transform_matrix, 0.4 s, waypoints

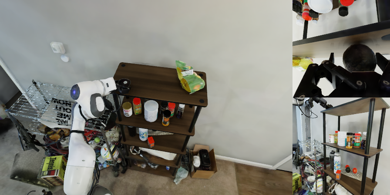R 660 218 725, 76 -37 -53, 43 90 -1, 88. Camera -20 -75 1469, 63 15 -76, 23 -97 0
matrix: -0.485 0.433 0.760 0.660 0.226 0.901 -0.369 0.218 -0.845 -0.008 -0.535 0.725; gripper: 0.088

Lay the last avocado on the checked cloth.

matrix: -0.484 0.415 0.771 0.663 0.220 0.910 -0.351 0.223 -0.847 0.000 -0.532 0.728
